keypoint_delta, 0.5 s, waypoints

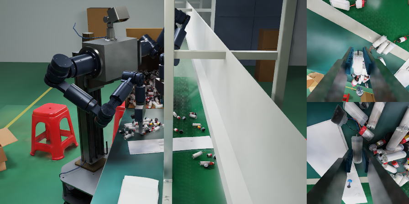R -73 785 1688, 0 100 1, 8 -1 100, 18. L 63 729 1945, 0 100 1, 40 1 -92, 19. Camera 842, 0 34 94, 100 0 0

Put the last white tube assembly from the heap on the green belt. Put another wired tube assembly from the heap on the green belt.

R503490496501500509499499492 L518479492498500508506500489
